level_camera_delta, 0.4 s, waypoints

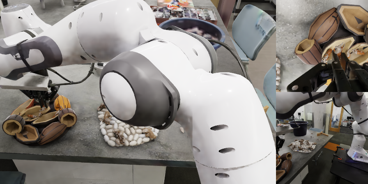R -319 591 624, -2 100 1, -100 -2 4, 12. Camera 717, 1 65 76, 100 -1 0

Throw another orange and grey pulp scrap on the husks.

R466545504500501497489
